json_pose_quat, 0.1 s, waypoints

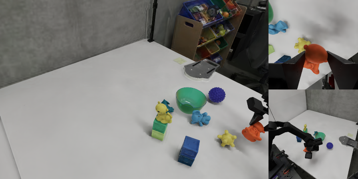R 303 -175 122, 22 23 -95, -86 -41 -30, 44. Camera 299 490 675, 57 -51 -65, -65 -76 2
{"arm": {"position": [0.303, -0.175, 0.122], "rotation": [0.156, -0.840, 0.519, -0.034], "gripper": 0.044}}

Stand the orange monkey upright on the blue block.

{"arm": {"position": [0.318, -0.109, 0.169], "rotation": [0.096, -0.929, 0.290, -0.210], "gripper": 0.038}}
